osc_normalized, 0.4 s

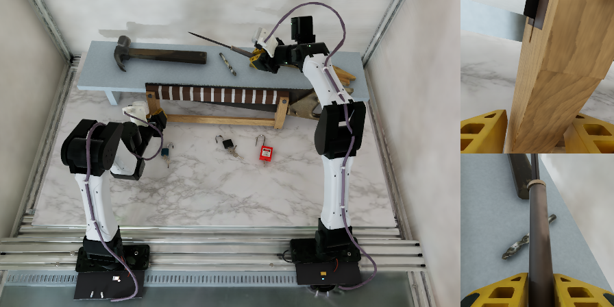R 573 -120 198, 44 74 -51, 90 -37 25, 15. L 467 209 63, 95 -27 -14, -22 -93 28, 38. Camera -178 8 958, 47 -5 -88, -4 -100 3

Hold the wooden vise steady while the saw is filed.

[-0.004, -0.328, -0.082, -0.109, -0.074, 0.073, 1.00, 0.000, 0.000, 0.000, 0.000, 0.000, 0.000, 0.27]
